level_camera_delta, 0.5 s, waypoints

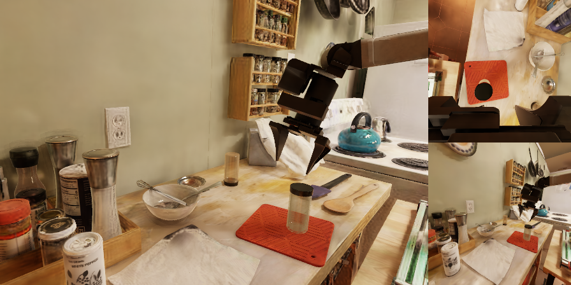R 195 186 588, -37 91 -16, -79 -22 58, 74. Camera 336, 1 23 97, 100 -3 0

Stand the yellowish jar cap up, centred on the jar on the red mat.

R470487530454551537499
